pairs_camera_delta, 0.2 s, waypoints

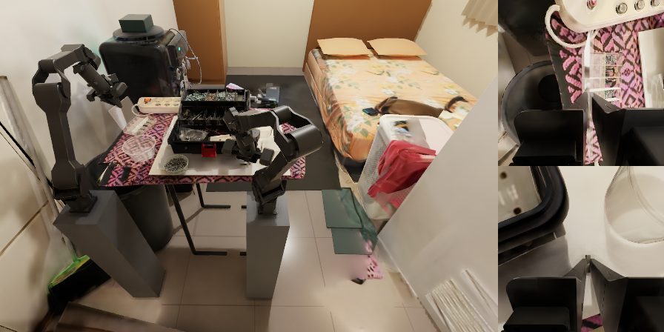R 3 -19 904, 11 44 89, 94 26 -24, 4. L -575 -267 1027, 32 58 75, 93 -3 -37, 1. Camera 628, 0 -71 -70

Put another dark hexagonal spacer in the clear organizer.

R: position x=+0 y=-3 z=-2 rotation rx=+0.2 ry=-0.2 rz=+0.4 grip=-4 | L: position x=+0 y=+0 z=+0 rotation rx=+0.0 ry=+0.0 rz=-0.1 grip=-1
